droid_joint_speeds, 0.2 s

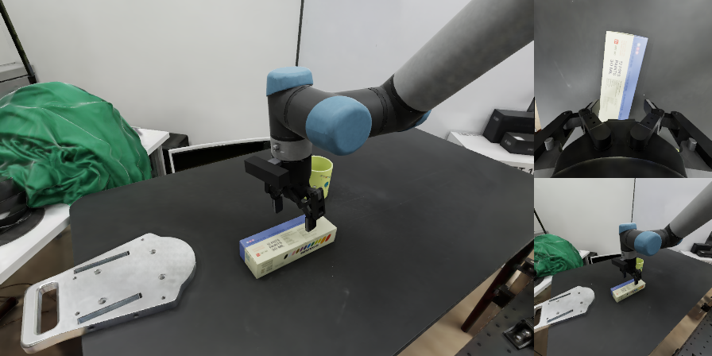R joints -186 -66 117 -137 -95 -106, 509 64 69, -9 -8 -99, 98 18 -10, 85. Camera 144 380 475, 70 -47 -54, -53 -85 4

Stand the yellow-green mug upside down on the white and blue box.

[0.05, 0.27, -0.57, 0.74, -0.41, -0.86, 0.00]
